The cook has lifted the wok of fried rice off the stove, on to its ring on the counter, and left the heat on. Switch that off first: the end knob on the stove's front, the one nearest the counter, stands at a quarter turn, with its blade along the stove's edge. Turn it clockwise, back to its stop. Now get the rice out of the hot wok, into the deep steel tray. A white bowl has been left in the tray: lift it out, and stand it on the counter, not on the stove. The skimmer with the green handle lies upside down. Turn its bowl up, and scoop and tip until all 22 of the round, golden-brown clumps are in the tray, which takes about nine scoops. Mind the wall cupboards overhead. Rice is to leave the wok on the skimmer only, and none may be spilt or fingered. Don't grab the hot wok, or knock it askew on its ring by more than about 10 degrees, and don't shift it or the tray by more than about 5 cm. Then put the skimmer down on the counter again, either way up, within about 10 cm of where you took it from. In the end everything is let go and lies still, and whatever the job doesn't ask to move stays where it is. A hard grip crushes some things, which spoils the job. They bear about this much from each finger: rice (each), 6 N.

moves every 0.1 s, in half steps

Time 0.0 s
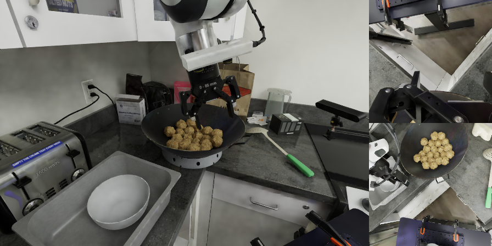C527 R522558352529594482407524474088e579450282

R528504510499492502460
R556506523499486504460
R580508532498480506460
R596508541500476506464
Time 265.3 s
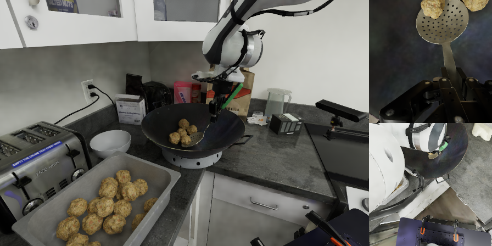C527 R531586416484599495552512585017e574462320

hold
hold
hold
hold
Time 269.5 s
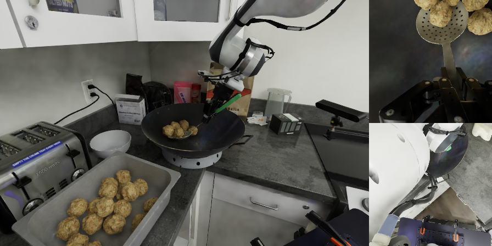C527 R522589420454589492559537572017e576466328

R472492509517498507490
R460488507524498509490
R455484503527498508490
R455480497529498507490
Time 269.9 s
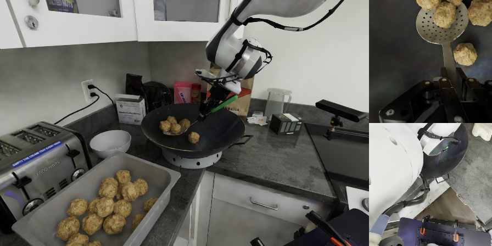C527 R516588422450587502557531576017e576465327

R453480490532498505490
R470496487524492511490
R489512488516488515490
R509538498509482528490
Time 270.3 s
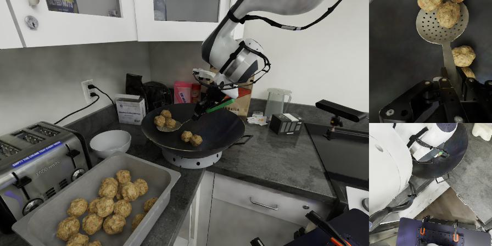C527 R512586421444582512553524581017e576464325

R526560512504478537490
R527574521500474542490
R519580527497472547490
R500548529498480535490
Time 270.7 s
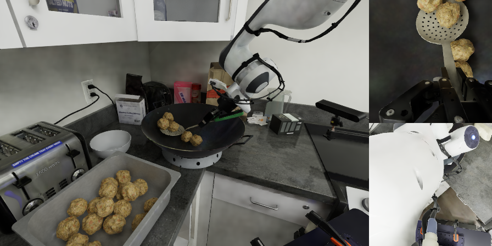C527 R519595422431572508540530587017e583469332

R483514528498486522490
R470476523499492512490
R461448513498492506490
R465432506498492501490
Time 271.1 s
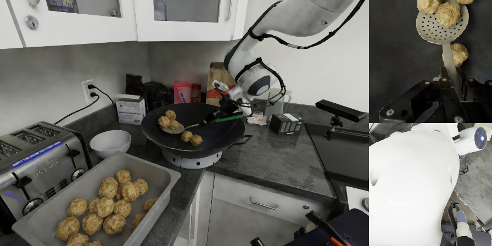C527 R518594426427568508537529588017e585472335

R475426501495494496490
R493416489495490490490
R507410483498486485490
R510434480496488486490
